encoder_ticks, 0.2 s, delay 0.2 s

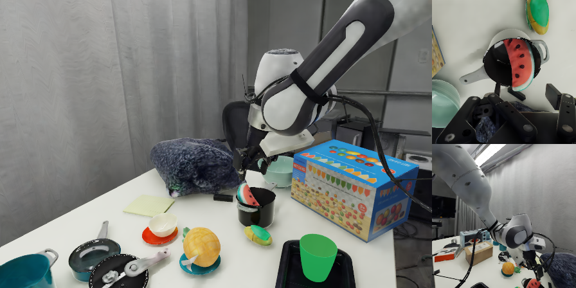R joints -6 24 -10 -115 -3 156 18, 649 -186 155, 24 -15 -96, 49 87 -1, 70. Camera 369 444 479, 51 -80 -32, -85 -53 -2
1980,2326,1939,735,2011,3826,2258,70

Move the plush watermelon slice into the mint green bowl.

1989,2371,1928,785,2018,3830,2296,70
